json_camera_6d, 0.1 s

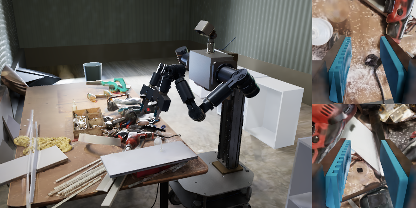R -93 37 1928, -40 91 9, -49 -30 82, 23. L 0 75 1743, -25 86 45, -34 -51 79, 23. Camera 881, 0 -94 -34
{"right": {"position": [-0.093, 0.037, 1.928], "rotation": [-0.778, -0.284, -0.561, -0.485, -0.297, 0.822], "gripper": 0.023}, "left": {"position": [0.000, 0.075, 1.743], "rotation": [-0.907, -0.049, -0.419, -0.337, -0.513, 0.790], "gripper": 0.023}}

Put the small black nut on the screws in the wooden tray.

{"right": {"position": [-0.064, 0.040, 1.926], "rotation": [-0.773, -0.257, -0.579, -0.507, -0.298, 0.809], "gripper": 0.024}, "left": {"position": [0.000, 0.075, 1.743], "rotation": [-0.907, -0.049, -0.419, -0.337, -0.513, 0.790], "gripper": 0.022}}
